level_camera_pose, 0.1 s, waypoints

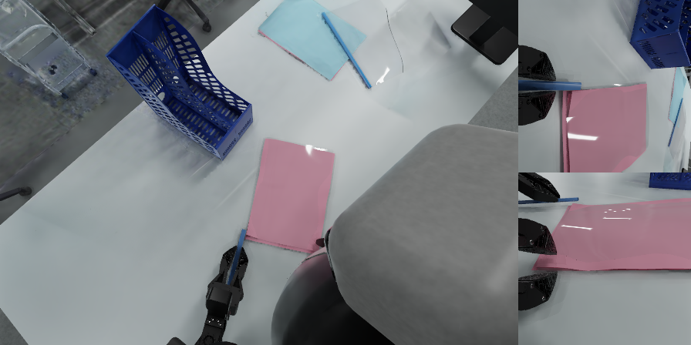R 178 840 -14, -70 70 14, 69 71 -13, 22. L -58 834 -35, 21 56 80, 97 0 -25, 12. Camera 860, 0 98 22, 100 0 0
R545710246430570514569571487022 L485708241521556580597500475012

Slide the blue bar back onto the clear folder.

R545710246430570514569571485022 L485710241521557580597499475000
